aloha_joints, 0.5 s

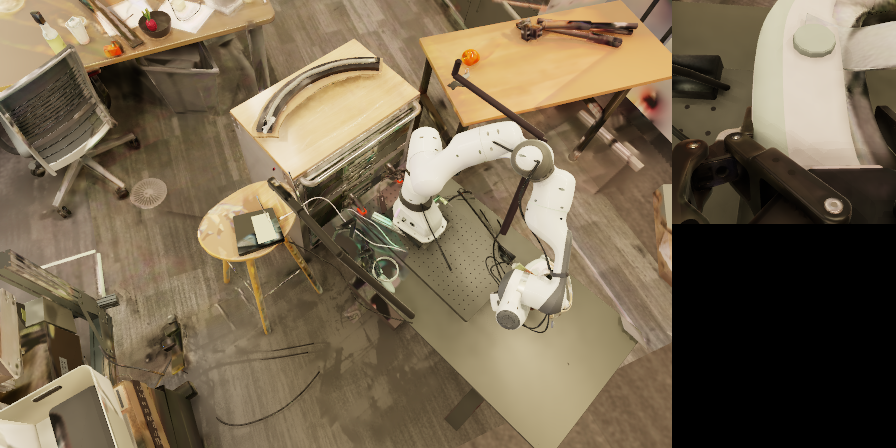R joints 46 -56 122 -119 91 84 21, -103 500 77, -77 -10 -63, -12 99 -1, 82. Camera 778 449 1584, -30 -35 -89, -76 65 0
[0.796, -0.985, 2.137, -2.085, 1.588, 1.459, 0.361, 0.94]

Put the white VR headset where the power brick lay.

[0.754, -1.041, 2.174, -2.037, 1.613, 1.460, 0.342, 0.49]
